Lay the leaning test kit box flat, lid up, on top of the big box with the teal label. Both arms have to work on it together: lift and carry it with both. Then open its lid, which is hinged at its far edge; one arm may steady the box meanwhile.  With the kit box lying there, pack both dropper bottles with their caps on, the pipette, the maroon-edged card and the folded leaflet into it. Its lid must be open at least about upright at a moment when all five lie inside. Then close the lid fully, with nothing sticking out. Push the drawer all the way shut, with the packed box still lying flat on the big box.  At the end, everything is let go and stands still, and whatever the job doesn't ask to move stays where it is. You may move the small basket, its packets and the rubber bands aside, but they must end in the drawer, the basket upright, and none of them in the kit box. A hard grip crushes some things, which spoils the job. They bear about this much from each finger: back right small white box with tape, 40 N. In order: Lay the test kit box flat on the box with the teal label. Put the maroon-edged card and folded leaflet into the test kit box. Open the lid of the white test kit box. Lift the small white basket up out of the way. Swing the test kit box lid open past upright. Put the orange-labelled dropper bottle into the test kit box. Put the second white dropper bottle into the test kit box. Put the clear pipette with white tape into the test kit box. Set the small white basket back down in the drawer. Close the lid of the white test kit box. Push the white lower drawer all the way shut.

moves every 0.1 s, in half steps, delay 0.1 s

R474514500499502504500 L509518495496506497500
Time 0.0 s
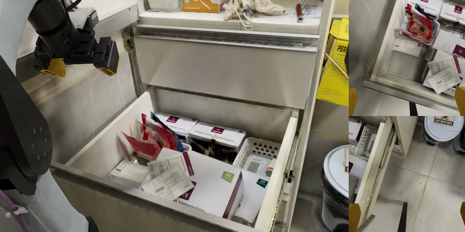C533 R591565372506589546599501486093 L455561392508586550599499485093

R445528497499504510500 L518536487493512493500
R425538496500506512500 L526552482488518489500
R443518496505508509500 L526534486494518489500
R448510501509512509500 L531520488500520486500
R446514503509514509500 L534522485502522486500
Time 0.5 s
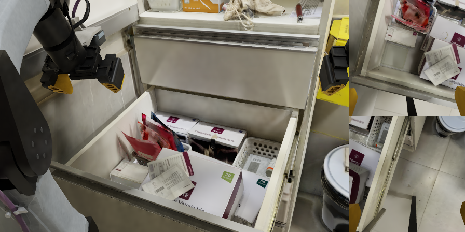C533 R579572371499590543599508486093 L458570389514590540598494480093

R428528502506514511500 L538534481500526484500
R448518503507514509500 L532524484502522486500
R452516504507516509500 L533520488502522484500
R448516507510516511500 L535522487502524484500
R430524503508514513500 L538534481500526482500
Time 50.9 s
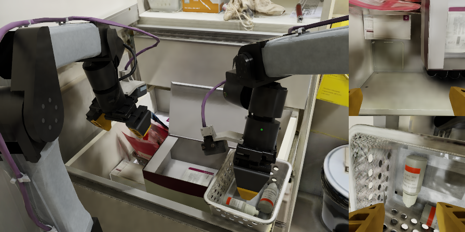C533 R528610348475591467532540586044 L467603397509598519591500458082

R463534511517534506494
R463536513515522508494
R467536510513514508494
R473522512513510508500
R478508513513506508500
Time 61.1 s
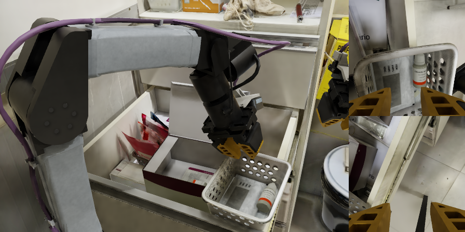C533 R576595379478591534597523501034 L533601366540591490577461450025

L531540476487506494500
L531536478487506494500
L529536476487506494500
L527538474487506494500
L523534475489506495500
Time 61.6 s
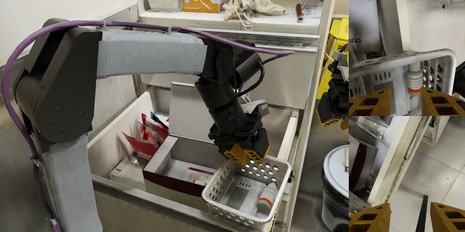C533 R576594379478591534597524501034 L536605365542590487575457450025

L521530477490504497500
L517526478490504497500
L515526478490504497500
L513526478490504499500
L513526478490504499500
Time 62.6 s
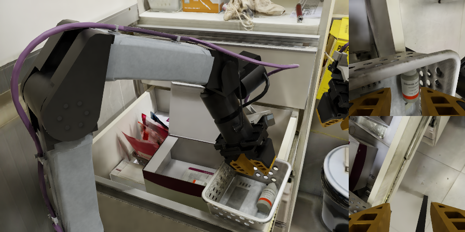C533 R576594379478591534597524501034 L539609362543588482574454451025

hold
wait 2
L507518493505494495500
L516536488511488490500
L524542487515486488500
L534522501522486483500
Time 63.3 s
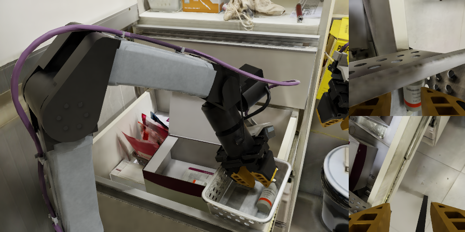C533 R576594379478591534597524501034 L539616358544588482575453453025

L534514514522488485500
L526526515515490494500
L514526514510492501500
L502524514507494505500
L492518517507494505495
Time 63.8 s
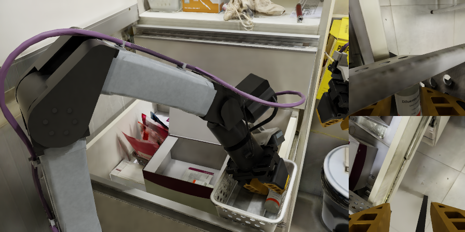C533 R576594379478591534597524501034 L545617357552584488571449452025

L486516516507494507495
L486516516507494507495
L486518516507494507507
L486516516507494507500
L486516516507494507500
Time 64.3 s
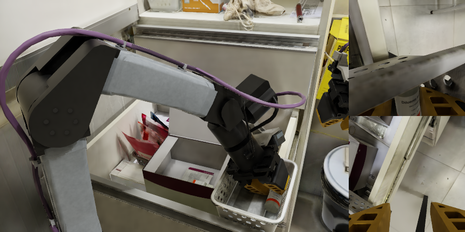C533 R576594379478591534597524501034 L545617357553584488571449452024

L482504517507494507500
L474494518507494507500
L468472518510494513500
L462448519513494520500
L459420524518494528500
L459396526522496529500
L463382525524500529500
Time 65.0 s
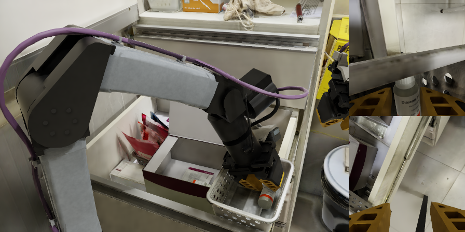C533 R576594379478591534597524501034 L542612360543590493578459452024

L456384516522502531500
L458418506516504526500
L460456499511504521500
L463484497504504518500
L473486498506504513500
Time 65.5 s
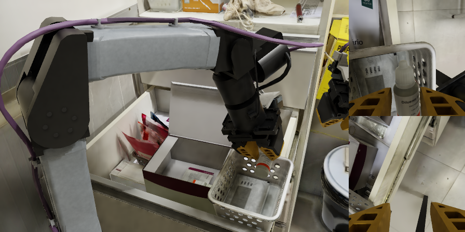C533 R576594379478591534597524501034 L539599362534594500582471451024

L484482500505504507500
L488480502507504505500
L494478503506504501500
L498482502
L500488502
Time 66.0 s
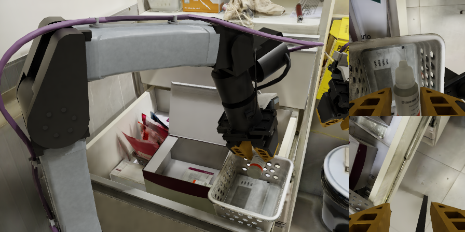C533 R576594379478591534597524501034 L537598362531595502582475449024

L500492500
L500492500
L502494500
L502494500
L502494500
L502494500
L500494500
L500494500
L500496500
hold
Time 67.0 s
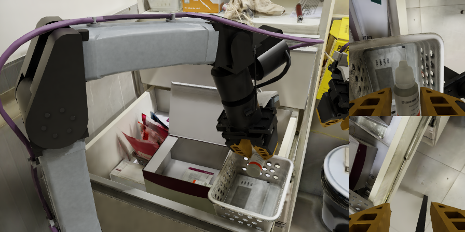C533 R576595379478591534597523501034 L537597362531595502582475448024

hold
hold
L476498519503506504500
L455494538507514507500
L448492545507516507500
L437488557509520509500
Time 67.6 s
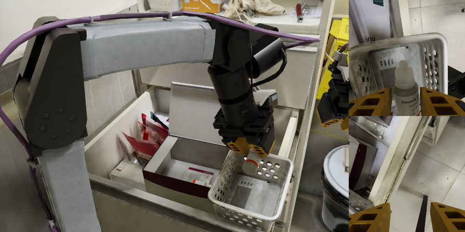C533 R576595379478591534597523501034 L534597364530595503580477445024

L433488557509524509500
L440490548509524509500
L436492549510526511500
L432492552510528511500
L438492549510526511500
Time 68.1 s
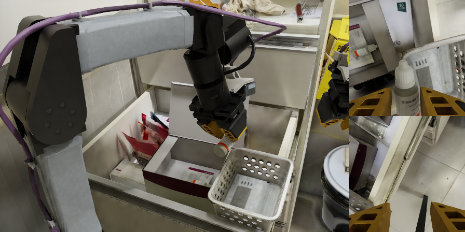C533 R576595379478591534597523501034 L523594375526596505574483435024

L436508551512532511500
L436524551512540513500
L449526539508534511500
R485512496489500512495 L458548534506538511500
R471522492479502523495 L468570529506544511500
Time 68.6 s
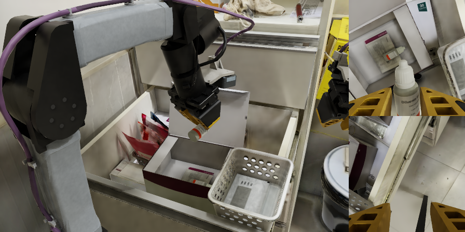C533 R576595379478591534597523501033 L513593385524597510562493422024

R456532488468502535494 L469596526504550512500
R444538487461502544494 L474608534507550507500
R438532488460502548494 L483610539509552505500
R434524489462504549494 L490614542508554503500
R432520487462504549494 L491618542508554503500
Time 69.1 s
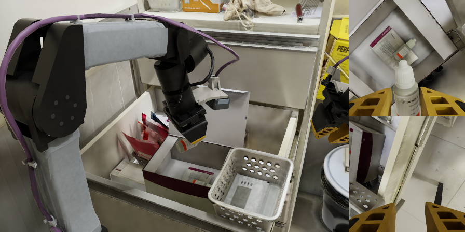C533 R571602377463591519592539494023 L507605388520598508538500407024

R431520485462504549494 L493624539506552501500
R444510487469504540494 L496600529504540499500
R446508487469504540494 L499592522502528498500
R442510486465504543494 L500588516502518498500
R435518485460504548495 L499600508498510498500
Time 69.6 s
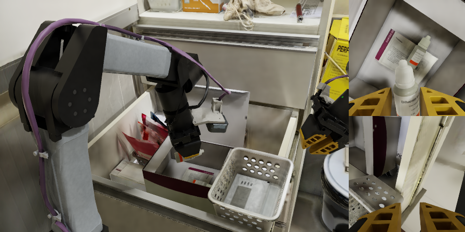C533 R563607376445583505582555485012 L506619393520597509513506401024

R431520483457504552495 L499610504496506499500
R429520481457504552495 L497610504
R429520479456506550500 L497606506
R428520477458504548500 L497582504496500499514
R428522475460506544500 L496560503496498499507
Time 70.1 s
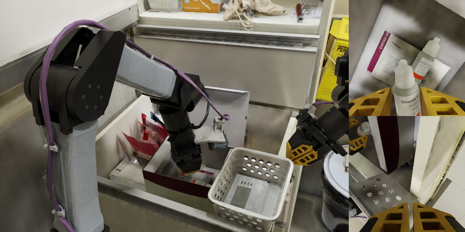C533 R553614375426566490566569471000 L506634394521597509508507401028

R440514472467506537500 L494544499
R450506470472506530500 L491542493494498499500
R463498477481506521500 L486514488490500501500
R471496480484504516500 L485484482488502502500
R476496483486504514500 L485462482488502502500
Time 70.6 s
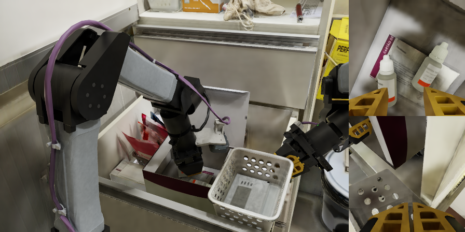C533 R546617371419556484558573463000 L507634396522597511508509401031

R481496491489504512500 L490432483490504499500
R483494494489504512500 L492406487492504497500
R483494496491504509500 L492402485492506497500
R485494496491504509500 L491404477490506497500
R485494494491504509500 L489410465486508498500
